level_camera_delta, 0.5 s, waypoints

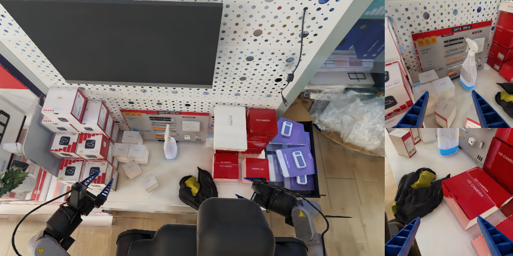R 222 1046 175, -68 60 42, 53 0 85, 80. L -336 879 184, 46 26 85, 88 -1 -47, 59. Camera 1200, 0 91 41, 100 0 0

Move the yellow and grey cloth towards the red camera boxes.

R362522520480495482501 L500501499500500500501
